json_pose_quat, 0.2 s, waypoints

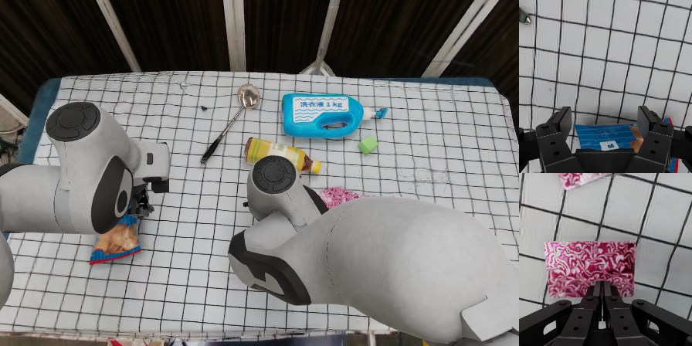R 419 -9 22, 1 1 -100, -97 -24 -1, 1. L 435 259 124, 0 0 -100, -99 -15 0, 62. Camera 231 5 841, 35 1 -94, 6 -100 1
{"right": {"position": [0.419, -0.009, 0.022], "rotation": [0.007, -0.786, 0.618, -0.002], "gripper": 0.001}, "left": {"position": [0.435, 0.259, 0.124], "rotation": [0.000, 0.757, -0.654, -0.001], "gripper": 0.062}}

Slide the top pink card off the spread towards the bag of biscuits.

{"right": {"position": [0.420, 0.004, 0.024], "rotation": [-0.002, -0.782, 0.624, -0.001], "gripper": 0.000}, "left": {"position": [0.435, 0.258, 0.124], "rotation": [-0.002, 0.757, -0.654, -0.002]}}
